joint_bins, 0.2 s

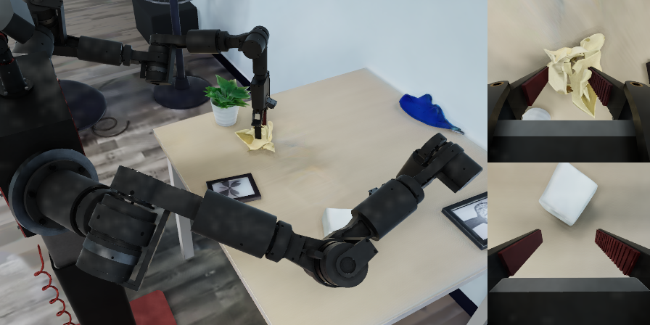R joints -46 41 87 -58 69 106 -82, 619 -407 105, 0 24 -97, 100 3 0, 86. L joints 7 92 -59 -30 -44 96 -1, 614 155 53, 3 -2 -100, -68 -73 -1, 64. Camera -9 -903 985, 35 66 -66, 89 -46 0

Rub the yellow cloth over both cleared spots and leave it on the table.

128 128 128 128 128 128 128 255 130 131 128 122 131 121 122 163
